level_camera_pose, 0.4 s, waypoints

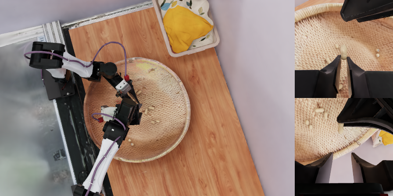R -15 1281 150, 17 88 44, -2 -44 90, 36. L -29 1345 190, 70 10 -70, -70 -8 -71, 12. Camera 1493, 2 99 16, 100 -2 0
R496820288517588544498456590036 L493836298570510430430492429012

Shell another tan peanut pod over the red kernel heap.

R496820289519587545497454589036 L494829297571501430430499429007
